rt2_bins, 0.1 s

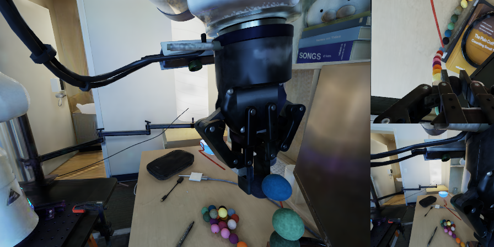R 544 -199 326, 8 -3 -100, 96 28 7, 20. Camera 452 -386 456, 5 96 -28, 100 -6 -3

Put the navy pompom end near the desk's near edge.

0 120 129 122 129 129 127 255
